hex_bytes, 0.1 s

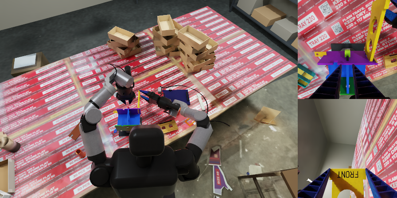R -89 1072 762, -85 -5 52, 1 99 12, 78. L -172 1004 631, -1 100 7, 100 1 2, 25. Camera 1220, -2 83 55, 100 3 0

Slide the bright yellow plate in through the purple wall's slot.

7F28097FD7FC7F581AA4D800800800800800800BF6
